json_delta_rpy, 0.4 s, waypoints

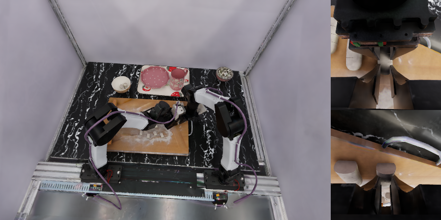R 303 -89 32, -8 12 -99, -90 -43 2, 18. L 289 -61 39, 34 -75 -57, -91 -41 0, 17. Camera -162 1 934, 51 0 -86, 4 -100 2

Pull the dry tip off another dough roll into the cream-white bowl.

{"right": {"position": {"x": 5.0, "y": -11.8, "z": 13.0}, "rotation": {"roll": 0.3, "pitch": -0.4, "yaw": -0.3}, "grip": 0.00}, "left": {"position": {"x": -15.6, "y": 32.0, "z": 24.9}, "rotation": {"roll": -0.3, "pitch": 0.1, "yaw": 0.3}, "grip": 0.00}}
